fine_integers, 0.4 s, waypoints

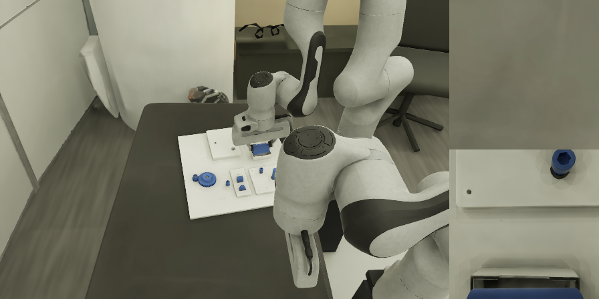R 301 -294 58, -7 -1 -100, 99 14 -7, 57. L 318 245 304, -6 3 -100, -1 -100 -3, 77. Camera 469 584 919, -3 -71 -71, -100 4 0
30093,-29367,5787,-20227,-23408,838,5740,31825,24537,30384,-31139,211,907,7750

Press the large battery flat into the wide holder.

30642,-29153,5310,-20343,-23675,364,4756,31824,24539,30382,-31139,211,908,7750
